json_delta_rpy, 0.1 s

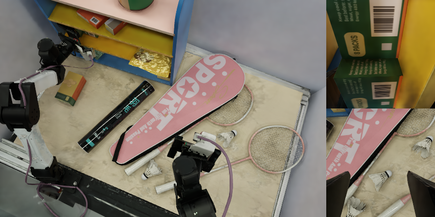R 285 -149 249, 86 11 -50, 8 -99 -8, 86. L 584 478 171, 99 -14 -7, -7 -1 -100, 86. Camera 135 -106 1047, 27 11 -95, 39 -92 0

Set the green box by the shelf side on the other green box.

{"left": {"position": {"x": -0.1, "y": 0.2, "z": -2.7}, "rotation": {"roll": 0.1, "pitch": 0.6, "yaw": 0.0}}}
